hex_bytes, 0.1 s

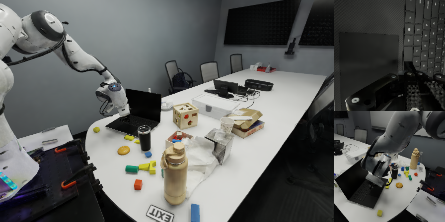R -294 534 928, -1 89 45, 39 -41 82, 0. Camera 585, -1 44 90, 100 1 0

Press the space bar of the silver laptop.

8057FE7FE80780A808FFF
